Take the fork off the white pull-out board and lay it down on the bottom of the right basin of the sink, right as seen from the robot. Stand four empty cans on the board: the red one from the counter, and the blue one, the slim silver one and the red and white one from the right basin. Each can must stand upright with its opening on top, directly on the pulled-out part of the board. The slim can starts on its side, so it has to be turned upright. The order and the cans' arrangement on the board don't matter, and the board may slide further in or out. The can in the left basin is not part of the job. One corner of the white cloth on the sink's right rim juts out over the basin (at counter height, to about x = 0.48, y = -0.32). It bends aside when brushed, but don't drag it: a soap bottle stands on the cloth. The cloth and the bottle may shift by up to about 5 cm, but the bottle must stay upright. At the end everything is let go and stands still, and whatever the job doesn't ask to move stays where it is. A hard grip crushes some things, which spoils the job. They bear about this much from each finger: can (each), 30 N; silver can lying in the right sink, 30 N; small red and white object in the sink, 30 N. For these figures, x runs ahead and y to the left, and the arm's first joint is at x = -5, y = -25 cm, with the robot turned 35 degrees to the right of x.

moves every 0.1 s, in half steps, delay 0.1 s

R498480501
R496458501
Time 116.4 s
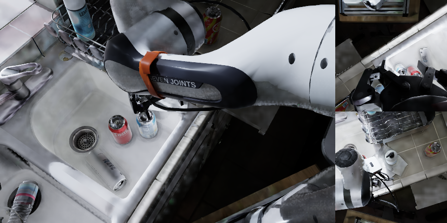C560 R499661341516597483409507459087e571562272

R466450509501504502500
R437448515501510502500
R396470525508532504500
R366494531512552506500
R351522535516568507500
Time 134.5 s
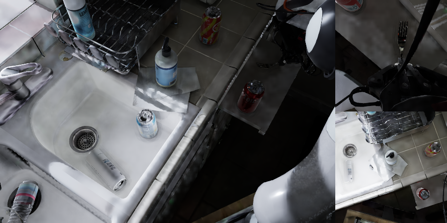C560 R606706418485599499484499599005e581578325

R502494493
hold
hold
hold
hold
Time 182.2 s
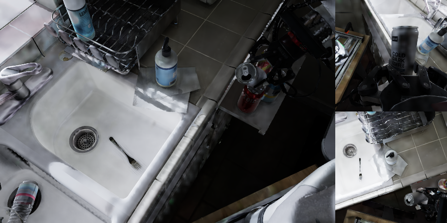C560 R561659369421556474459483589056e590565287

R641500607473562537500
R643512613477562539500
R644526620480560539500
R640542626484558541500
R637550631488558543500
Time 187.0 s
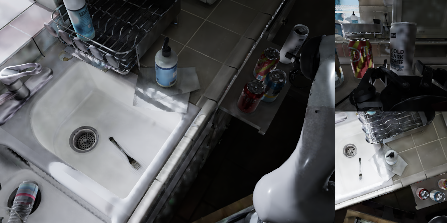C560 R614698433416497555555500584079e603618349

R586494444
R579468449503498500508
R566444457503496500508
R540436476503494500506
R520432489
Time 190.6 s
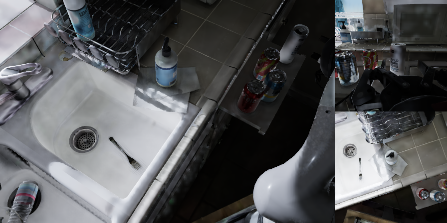C560 R628686424416496554554500584087e609613344

hold
hold
hold
hold
hold
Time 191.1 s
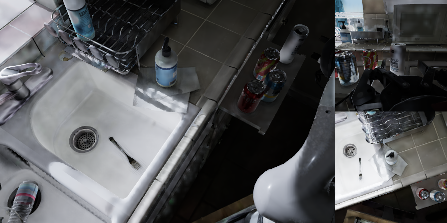C560 R628686424416496554554500584087e609613344

done
